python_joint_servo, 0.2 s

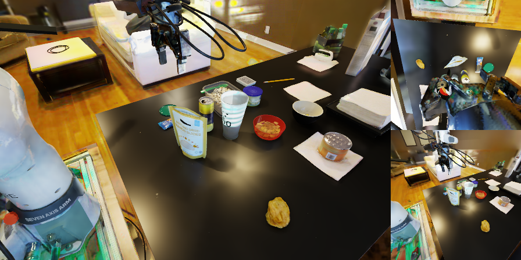R joints 4 -27 12 -144 2 115 8, 373 99 317, -3 -7 -100, -10 99 -7, 88. Camera 149 -399 559, 38 65 -65, 85 -52 -2
arm.servo_j([0.071, -0.465, 0.204, -2.512, 0.033, 2.000, 0.146])
arm.gripper.move(0.088)

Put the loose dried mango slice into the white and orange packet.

arm.servo_j([0.031, -0.380, 0.152, -2.458, -0.031, 1.980, 0.033])
